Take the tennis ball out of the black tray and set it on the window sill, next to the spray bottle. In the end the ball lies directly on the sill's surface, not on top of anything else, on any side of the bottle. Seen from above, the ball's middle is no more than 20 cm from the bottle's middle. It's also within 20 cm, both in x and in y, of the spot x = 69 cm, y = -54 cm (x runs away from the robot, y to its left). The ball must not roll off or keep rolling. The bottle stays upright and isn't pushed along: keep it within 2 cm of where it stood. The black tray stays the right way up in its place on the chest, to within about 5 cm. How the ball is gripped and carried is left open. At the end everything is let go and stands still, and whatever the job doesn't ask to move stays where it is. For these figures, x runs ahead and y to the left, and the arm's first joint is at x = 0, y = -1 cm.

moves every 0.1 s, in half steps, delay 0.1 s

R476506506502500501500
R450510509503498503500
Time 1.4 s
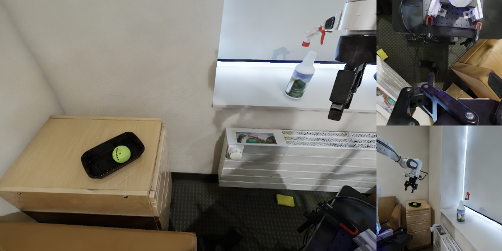C545 R583577331504594467429479433088e630483248

R405520520507498504500
R368528526509498506500
R338534533512500509500
R322538539514500510500
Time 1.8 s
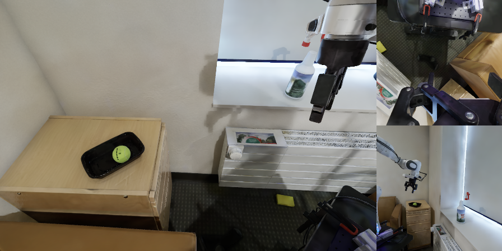C545 R568581333501596471432480429088e626482252

R316540543516498511500
R316542545517498513500
R315542547519498515500
R315544547521498516500
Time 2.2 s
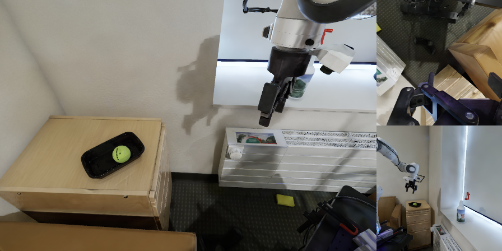C545 R542587338496598481436483425088e615482260

R315544547521498516500
R313546547521498516500
R313548547522496518500
R313550549522496518500
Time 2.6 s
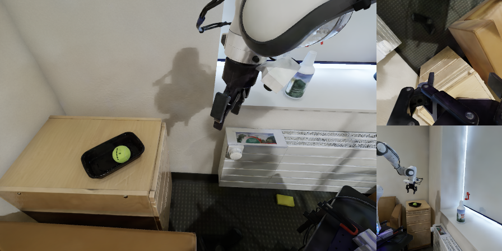C545 R519593342489599492440487421088e604484267

R313554547522496518500
R313558547520498518500
R313562549520498518500
R314564551520498518500
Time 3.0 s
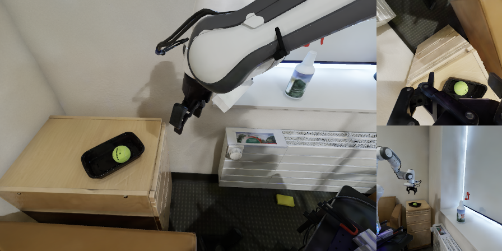C545 R491602348479598504444492417088e588491276

R316570552521496516500
R316574554521496516500
R319582555521496514500
R321588555519498513500
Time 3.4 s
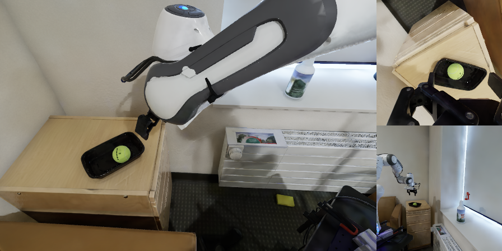C545 R466612353471595512447495415088e572502283

R330596555518498511500
R338602555516498511500
R363602554512500508500
R387598550509502505500
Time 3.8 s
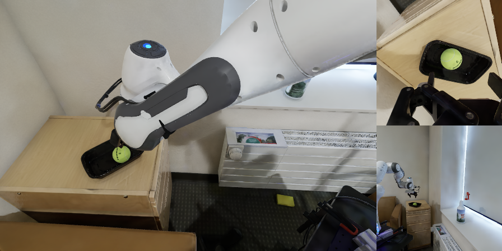C545 R445627357466593517449497414088e558519288

R415584545508502502500
R438568539508502502500
R459540530506502502500
R473516524
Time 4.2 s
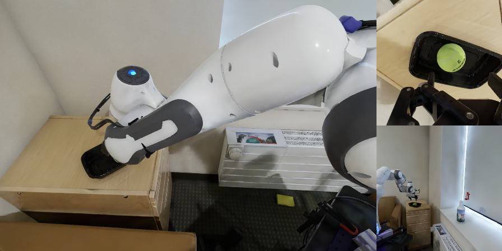C545 R437638360465592518450498414088e551532291

R483500518
R488492515
R492492512
R495496511
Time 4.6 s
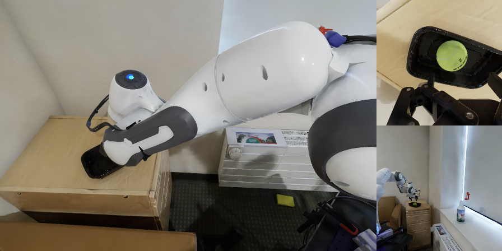C545 R434640361464591519450498414088e549536292

R498500508
R501504504
hold
hold
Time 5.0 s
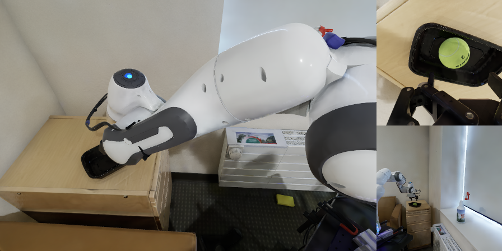C545 R434639363465591520449499414088e549537292

hold
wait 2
R499516502
R497534503
R493556504
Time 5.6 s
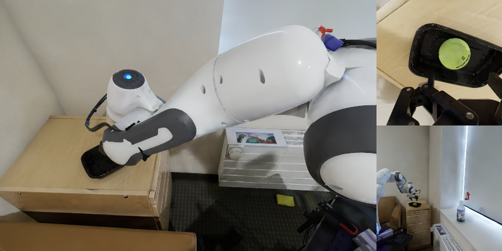C545 R434640363465592520449500414088e549538292

R488572507
R485574510
R480570513
R479558515
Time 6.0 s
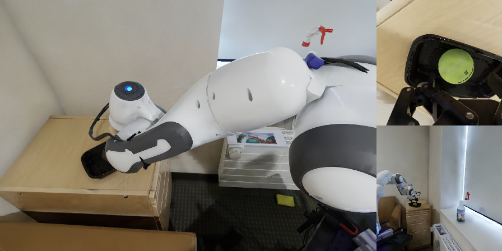C545 R434651362467592520449500414088e547546293

R479546515
R481534516
R484526514
R488516513
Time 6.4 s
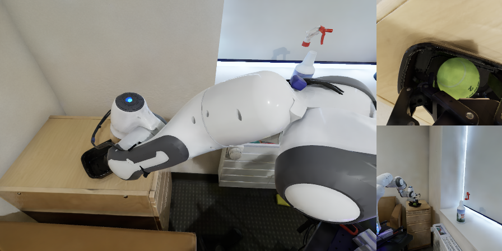C545 R432657363467592520449500414088e546553294

R491508512
R495502511
R495498509
R498498508
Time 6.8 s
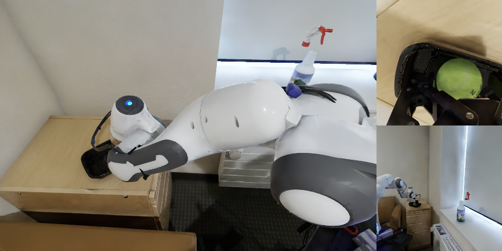C545 R431659364466592520449500414088e546556294

R500498508
R500500506
hold
hold
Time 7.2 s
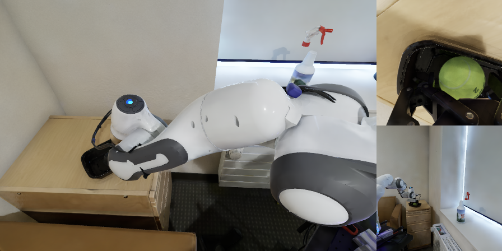C545 R431659365466592521449500414088e546556294

R497500497
R497500495
R497500495
hold
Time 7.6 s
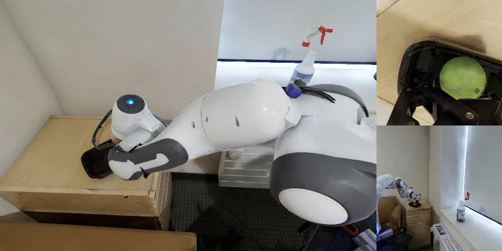C545 R431659365466592521449500414088e546556294

hold
hold
hold
R499498502502500501460
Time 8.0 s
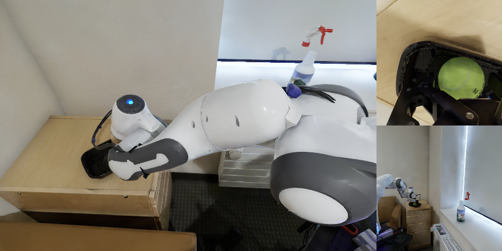C545 R431659365465592520448499414088e546556294

R500498500502500501460
R500500500500500500460
R501500498500500500460
R502500499501500498460
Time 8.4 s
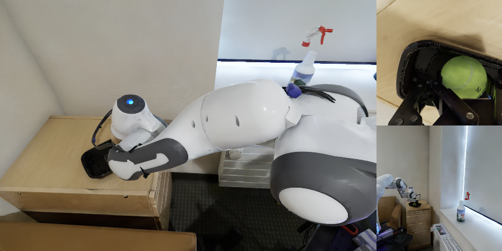C545 R431659365465591520448499414065e546556294

R502500499501500498460
R502482499501500498460
R502464499
R506424502
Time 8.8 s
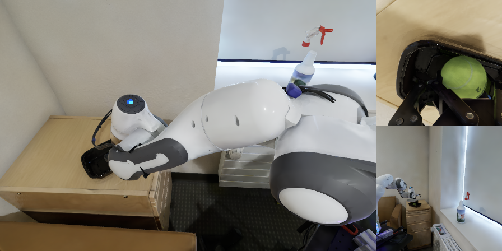C545 R431659365465591520448499414065e546556294

R510388503
R544358512499504498490
R581344522498506493490
R635366539496512491490
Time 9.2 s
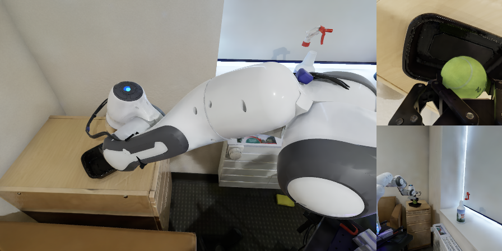C545 R429642368462590523447499415065e549546294

R675392552494518490490
R701428554492522490490
R711452555494524492490
R708466552493526494490
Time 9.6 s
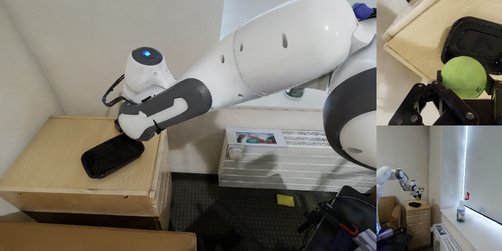C545 R448630379466591525440500420065e555529296

R704472549495526496490
R698474550494530498490
R694476550494530498490
R689476553494532500490
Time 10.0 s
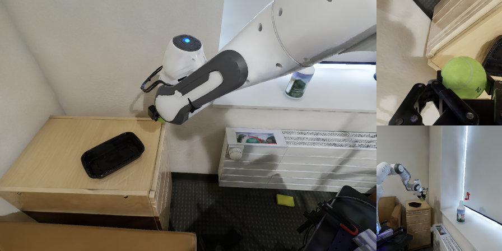C545 R476628391473592529429501430065e565517298

R686478555494534500490
R681478557495536503490
R679480559495536503490
R676482562495536503490
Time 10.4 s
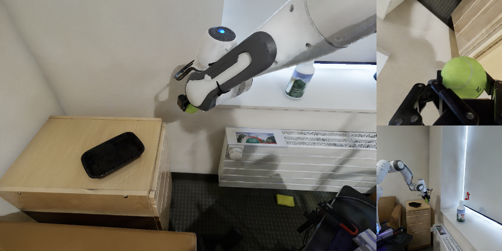C545 R506626405480592532417501445065e574511300

R673482564495536503490
R670484567497536503490
R668484568497536503490
R665484572497536503490
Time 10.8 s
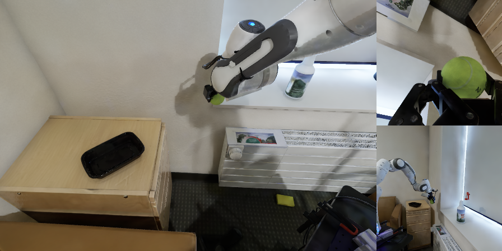C545 R529626416486593535409502458065e580509303

R663486573495534503490
R660488576495532505490
R656492582495532505490
R652496589495528505490
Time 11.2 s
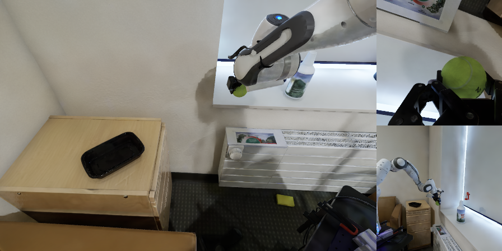C545 R555625428492593537403502475065e586509307

R650504597495524503490
R646514604495518503490
R642522609496514501490
R621546605495508503490
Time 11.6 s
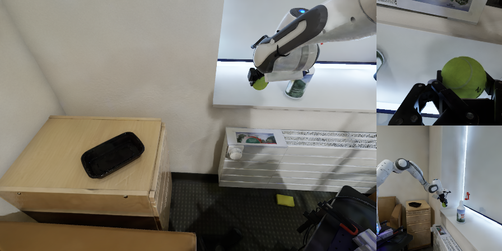C545 R580625441497593537401501488065e593513314

R599568601
R555588581
R520600565498496506490
R493588548498496506490
